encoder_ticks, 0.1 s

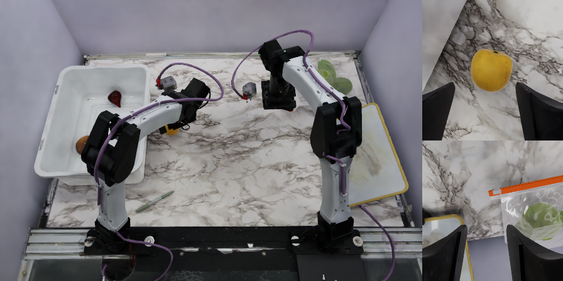R joints 19 123 111 -71 9 -74, 432 -221 127, 16 -10 -98, 99 4 16, 49. L joints -33 111 79 -41 -40 -54, 385 168 84, 54 43 -72, 51 -85 -13, 74. Camera -195 16 970, 50 2 -87, 0 -100 -2
2263,3443,3315,1243,2156,1212,49,1677,3307,2946,1578,1589,1428,74

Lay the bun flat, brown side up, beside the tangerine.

2238,3318,3251,1275,2120,1391,56,1684,3254,3084,1391,1599,1455,74
